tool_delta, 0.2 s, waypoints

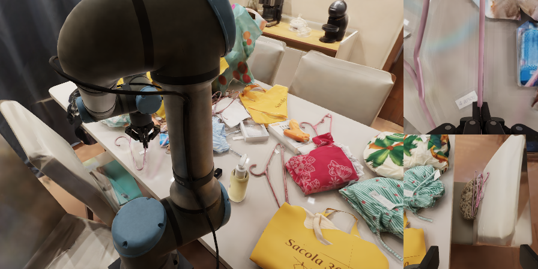R 592 288 101, 32 88 35, 72 2 -70, 88. L -211 665 735, 0 100 0, 100 0 7, 4. Camera 707, 0 64 77, 100 -1 0

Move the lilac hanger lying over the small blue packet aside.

L505490516500500498496
